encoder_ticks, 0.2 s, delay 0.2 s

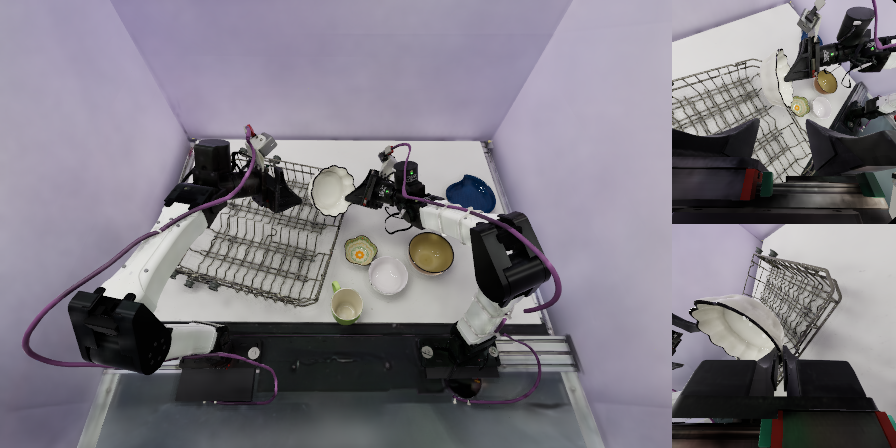R joints 21 102 59 16 -29 40, 400 -33 148, 54 75 -39, 29 -60 -75, 7. L joints -11 78 67 -23 42 1, 334 126 260, 48 -78 -41, -70 -62 36, 80. Camera -111 12 857, 51 0 -86, 0 -100 0
2290,3211,2724,2226,1716,2502,7,1921,2930,2807,1784,2526,2059,80

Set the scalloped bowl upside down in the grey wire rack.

2305,3223,2689,2448,1712,2540,0,1921,2930,2807,1784,2526,2059,80
